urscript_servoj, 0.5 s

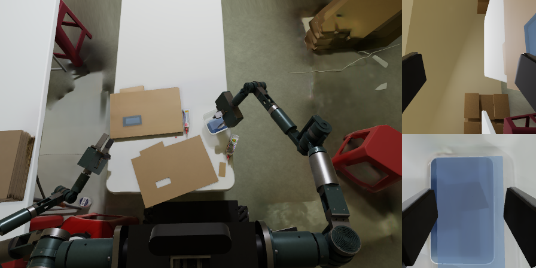R joints -23 86 12 -29 96 76 -93, 565 -128 40, -16 40 -90, 93 36 -1, 51. L joints -65 -26 126 -109 122 44 -70, 451 378 147, 89 -46 1, 1 0 -100, 70. Camera 61 -16 1291, 33 -2 -94, -3 -100 1
servoj([-0.3945, 1.4952, 0.2172, -0.4978, 1.6720, 1.3216, -1.6299]) # right
rq_move(92) # right
servoj([-1.1307, -0.4487, 2.2038, -1.8977, 2.1244, 0.7728, -1.2290]) # left
rq_move(32) # left

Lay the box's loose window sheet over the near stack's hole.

servoj([-0.3577, 1.4607, 0.2131, -0.5654, 1.6831, 1.3543, -1.5811]) # right
rq_move(100) # right
